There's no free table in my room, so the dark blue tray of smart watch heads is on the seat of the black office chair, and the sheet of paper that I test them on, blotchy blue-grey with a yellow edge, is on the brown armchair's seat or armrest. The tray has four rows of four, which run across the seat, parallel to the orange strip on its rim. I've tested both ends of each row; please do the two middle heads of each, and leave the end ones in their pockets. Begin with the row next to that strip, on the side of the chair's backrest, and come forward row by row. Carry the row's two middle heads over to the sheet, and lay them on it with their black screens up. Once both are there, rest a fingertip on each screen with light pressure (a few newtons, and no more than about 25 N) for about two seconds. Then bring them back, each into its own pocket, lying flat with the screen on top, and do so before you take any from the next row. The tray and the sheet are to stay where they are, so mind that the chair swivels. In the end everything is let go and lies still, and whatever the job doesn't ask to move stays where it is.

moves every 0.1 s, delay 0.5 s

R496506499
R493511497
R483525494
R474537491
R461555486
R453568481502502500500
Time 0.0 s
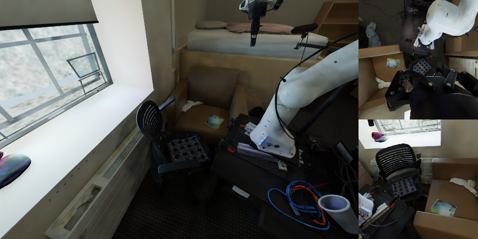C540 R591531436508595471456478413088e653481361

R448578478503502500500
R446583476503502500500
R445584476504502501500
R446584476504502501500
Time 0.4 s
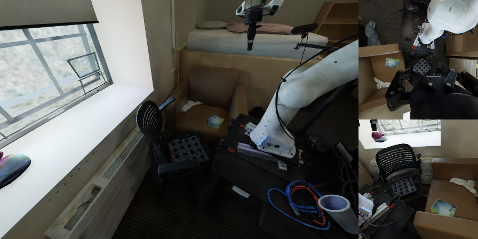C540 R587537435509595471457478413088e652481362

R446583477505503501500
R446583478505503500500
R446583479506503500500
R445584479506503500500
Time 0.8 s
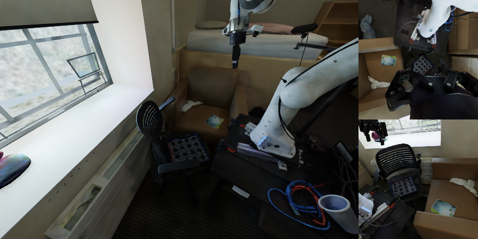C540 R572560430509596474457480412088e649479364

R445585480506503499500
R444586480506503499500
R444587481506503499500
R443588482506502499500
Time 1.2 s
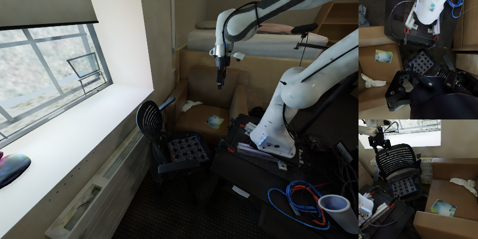C540 R558581424508597479457484411088e643476369

R443589483505502499495
R440590484505503499495
R440593485505503499495
R440595486505503499500
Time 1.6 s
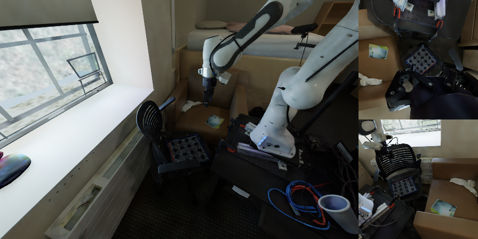C540 R541608416506599487457491410088e620473378

R442598487505503499500
R444600488505502499500
R446601490505502500500
R448603492505502500500
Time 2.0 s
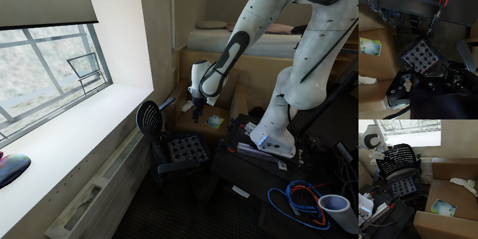C540 R527633410506600494456497410083e591479386

R453598496504501500500
R457593498504501500500
R463580501503501501500
R467569502503501501500
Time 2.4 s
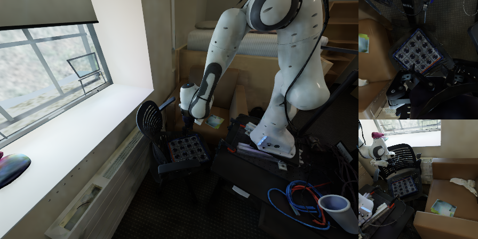C540 R513658404507600498455501411082e564496388

R474551504
R478537504
R483521505
R488511505
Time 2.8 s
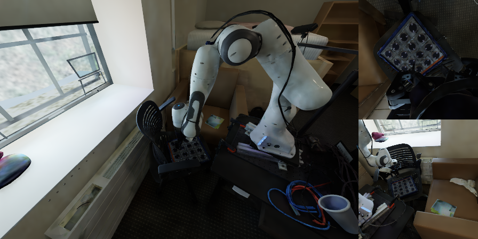C540 R503682400508600500455504411082e547517386

R491504504
R494501504
R495500503
R496500503
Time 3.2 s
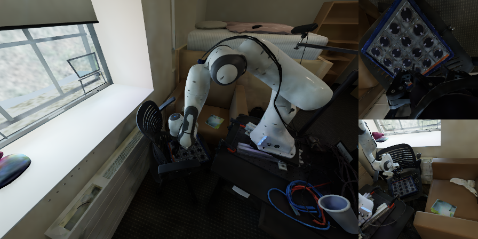C540 R497700399508600502455505411082e541535385

R497501502
R499501501
hold
hold
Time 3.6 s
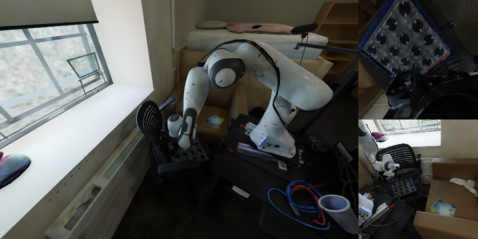C540 R495702399507600502455505411082e540537385

hold
hold
hold
R500504499
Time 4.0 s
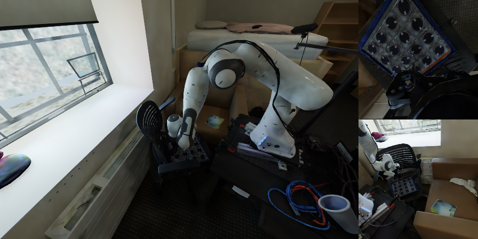C540 R494702400506600503454505411082e540538385

R500509499499500500500
R499520498498500501500
R498529497498501502500
R498533497497501503500
R497534497497501504500
R495528497497501504500
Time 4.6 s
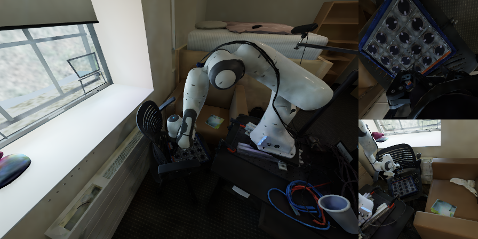C540 R494702400507600503454506411082e540538385

R494522498498500504500
R492513498498500504500
R492507498498500504500
R493502498498500504500
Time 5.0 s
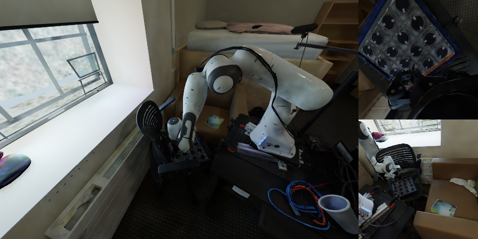C540 R496709400507600503454506411082e539544385

R494501497498500503500
R495500497498500503500
R496500497498500503500
R497501498498500503500
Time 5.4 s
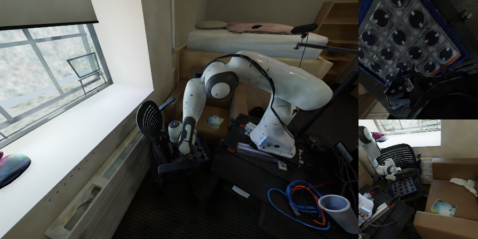C540 R496715400507600502454505412082e539550386

hold
hold
hold
hold
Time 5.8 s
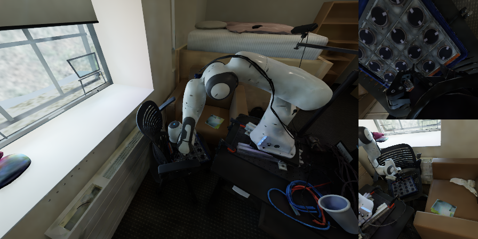C540 R495715400506600502453505412082e539550386

R501499499
hold
hold
hold
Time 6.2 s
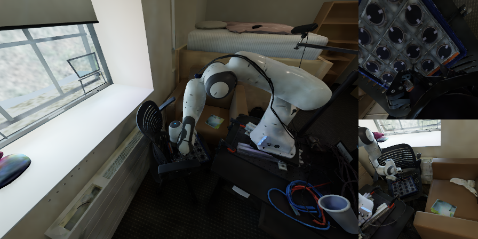C540 R494716400504600500452502412082e539551388

hold
hold
R501499500500500499460
R501499500500500499460
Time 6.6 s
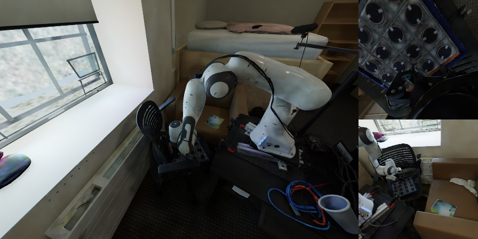C540 R494716399503600500453501412082e539551388

R501499500500500499460
R501499500500500499460
R501499500500500499467
R502499500500500499477
R501496500500500499481
R501493500500500499481
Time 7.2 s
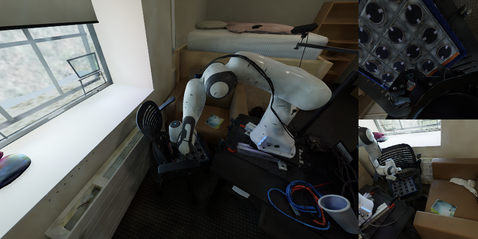C540 R494716399503600500453501412064e539551388

R502485500500500499481
R502477500
R509465508
R516455516
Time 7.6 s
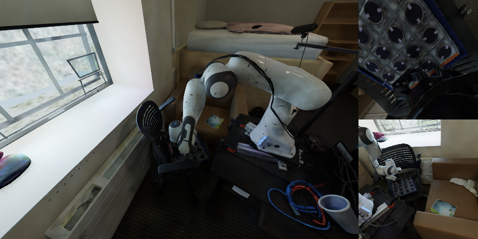C540 R494716399503600500453502412045e539551388

R533453535
R548455551
R561464564
R568473570500500501490
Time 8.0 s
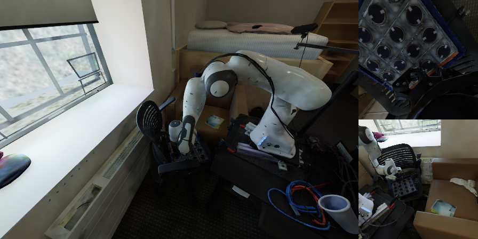C540 R494714400503600500453501412045e539548389

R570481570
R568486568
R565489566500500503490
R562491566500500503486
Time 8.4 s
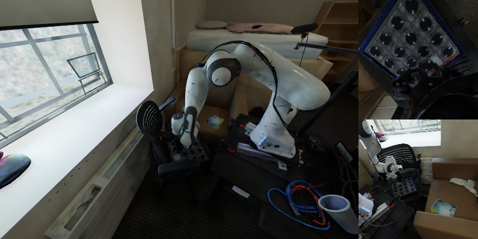C540 R501704409505600500453502412045e542539394

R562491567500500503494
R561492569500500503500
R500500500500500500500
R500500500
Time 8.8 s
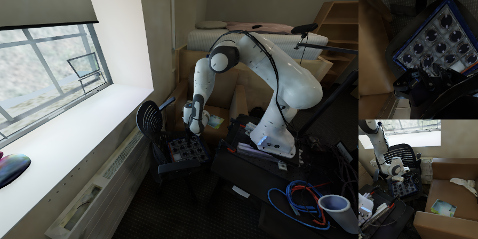C540 R522700431505600500453503412036e549533412

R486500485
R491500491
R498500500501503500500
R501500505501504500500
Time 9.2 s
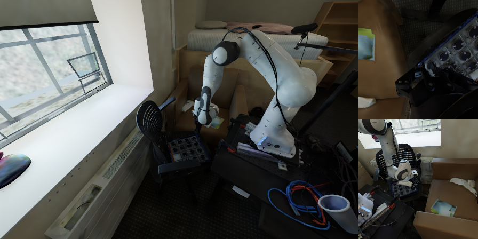C540 R541700450504600499453501412026e559532428

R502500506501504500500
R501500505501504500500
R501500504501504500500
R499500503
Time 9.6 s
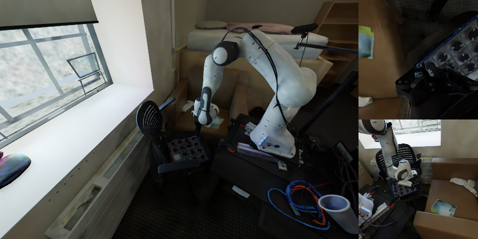C540 R539700447504600499456501410026e559532427

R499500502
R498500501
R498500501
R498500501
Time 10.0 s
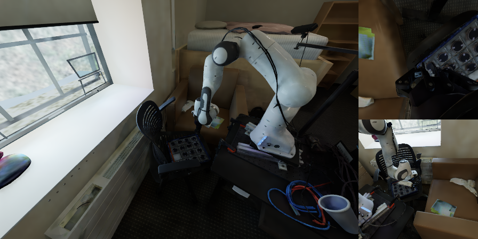C540 R539700448504600499455501411026e559532427

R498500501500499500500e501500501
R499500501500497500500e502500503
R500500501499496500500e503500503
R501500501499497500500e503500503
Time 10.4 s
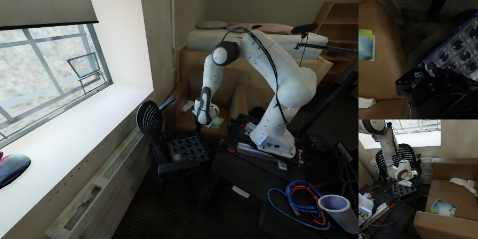C540 R540700448505600499453502412026e559532427

hold
hold
hold
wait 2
R497500498499500500509
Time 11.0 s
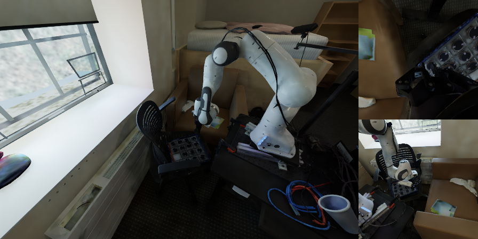C540 R539700448504600500453502412026e559532428

R493500494499502500509
R488499490497507500517
R485499487496511499511
R483499486494517498519
R483499486494523497510
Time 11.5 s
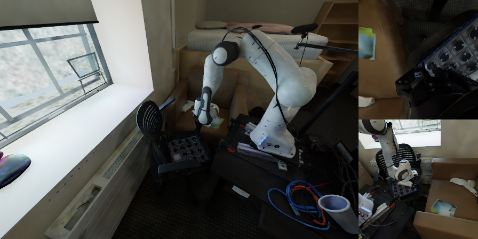C540 R540700449504600500455502411027e560532428

R483498487493528497520
R483498487492531496511
R483499486491533496521
R483499486490535496511
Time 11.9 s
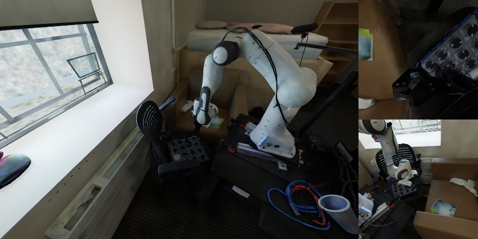C540 R537700447504600498450500413046e559532428

R484500486490536496512
R484501486490537496500
R484503486490536495500
R484505485490535495500
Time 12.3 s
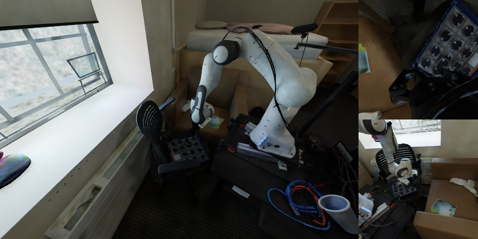C540 R533700444505599490430497428067e559532428

R484508485491533496500
R484511484491531496500
R486514484492527496500
R486515485493524496500
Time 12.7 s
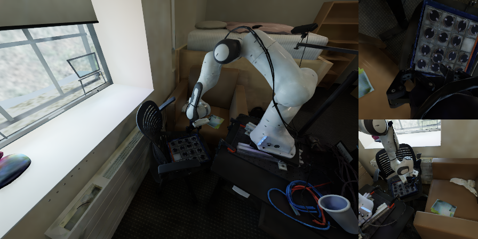C540 R529699441504598481413494452079e561532429

R488517485495518497500
R489518485496514497500
R491520486497509498500
R493521488498507498500
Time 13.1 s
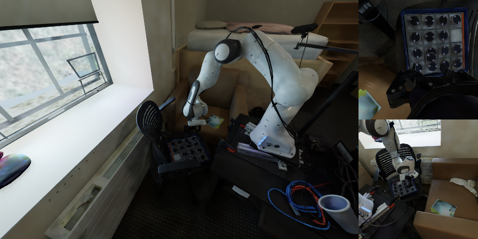C540 R524699437499596472401494484079e562533431

R495523490498505498500
R496524491499504498500
R497523492499504498500
R497521492500504498500
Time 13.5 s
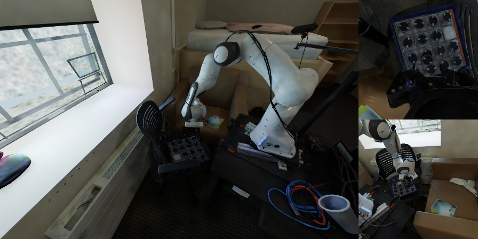C540 R521702434496595468400496500079e562537432

R498516493500503498500
R498512495501503499500
R498509496501503499500
R498507497501503499500
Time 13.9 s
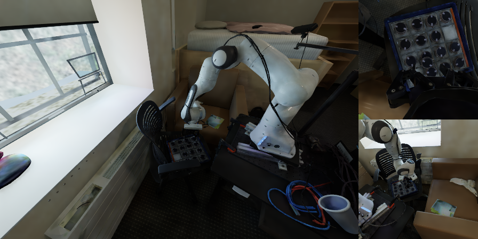C540 R520707432496594467400496502079e561541432

R498507497501503499500
R499507497501503498500
R499506497501503498500
R499505498
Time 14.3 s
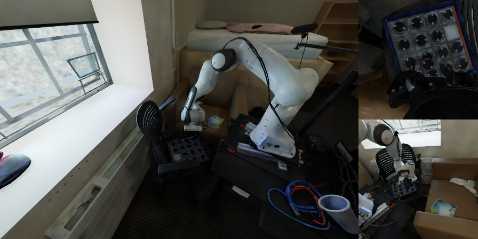C540 R519710430495594466400496502079e560544432

R500503500
hold
R501500502
R502499503
R502499502
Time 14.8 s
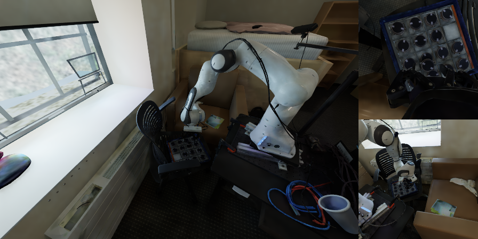C540 R519711430495594466400497504079e560545432

R502499501
hold
hold
hold
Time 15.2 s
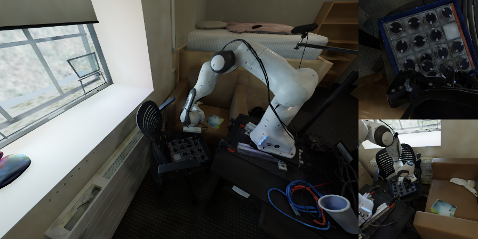C540 R518712429495594467400497505079e559546432

hold
hold
hold
R501498500500500500460
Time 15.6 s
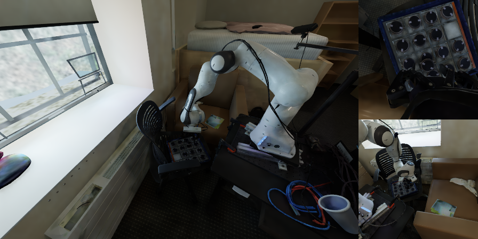C540 R519712430496594467400497505079e559546431

R501498500500500500460
R501498500500500500460
R501498500500500500460
R501498500500500500470
R501498499500500500480
R501495501500500500481
R501492502500500500481
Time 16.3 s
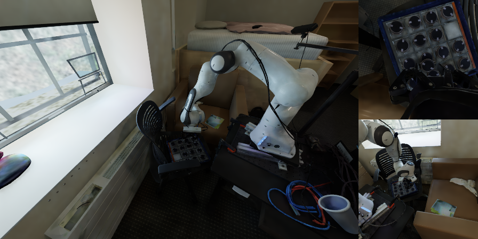C540 R519712430496594467400497505061e559546431

R502484505499499500481
R504477507
R514469516499498500490
R524463525500496500490
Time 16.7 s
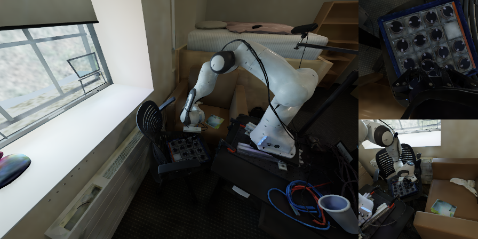C540 R519712430496594467400497505045e559546431

R537465534501491501490
R546469540501485502490
R552477542503479503490
R554483542504475503490
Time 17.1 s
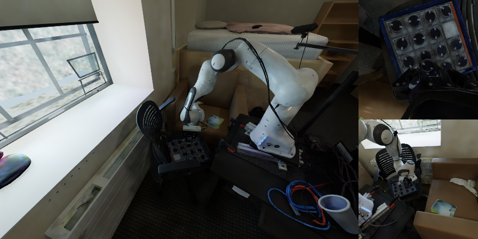C540 R518709432496595468400497505045e560543432

R554489541505470504490
R551493540506467504490
R549496541508464505490
R548498542509463506490
